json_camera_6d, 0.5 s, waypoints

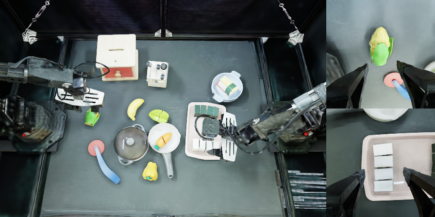R 159 116 847, -49 28 83, 13 -91 39, 59. L -269 8 880, -1 39 92, 99 10 -4, 46. Camera 900, 1 -40 -92
{"right": {"position": [0.159, 0.116, 0.847], "rotation": [-0.863, -0.294, -0.410, 0.126, -0.913, 0.388], "gripper": 0.059}, "left": {"position": [-0.269, 0.008, 0.880], "rotation": [0.107, -0.915, 0.390, 0.994, 0.102, -0.035], "gripper": 0.046}}

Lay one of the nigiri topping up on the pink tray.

{"right": {"position": [0.187, -0.023, 0.895], "rotation": [-0.818, -0.574, -0.046, 0.547, -0.799, 0.249], "gripper": 0.059}, "left": {"position": [-0.269, 0.008, 0.880], "rotation": [0.108, -0.914, 0.390, 0.994, 0.102, -0.035], "gripper": 0.046}}
